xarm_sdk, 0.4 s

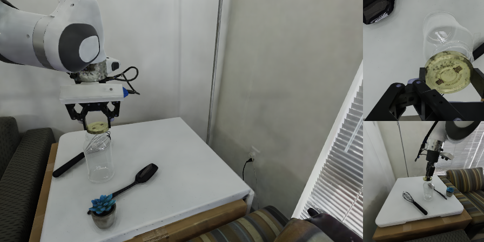R 651 143 191, 11 17 -98, -78 62 2, 64. Camera 329 -352 486, 77 46 -44, 54 -84 5
arm.set_servo_cartesian([650.8, 142.7, 190.5, 179.0, 11.7, -128.7])
arm.set_gripper_position(623)

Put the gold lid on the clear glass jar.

arm.set_servo_cartesian([640.5, 143.4, 193.1, 179.7, 11.6, -128.1])
arm.set_gripper_position(234)
